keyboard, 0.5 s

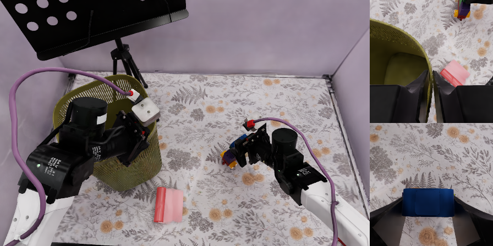R 170 734 329, -53 48 70, 80 1 60, 63. L -102 556 255, 59 62 52, 64 4 -77, 5. Camera 873, -1 87 48, 100 1 0

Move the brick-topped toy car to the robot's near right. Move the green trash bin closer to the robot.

R> d94 f2 s76 e8 x41 L> d5 f11 s1 x5
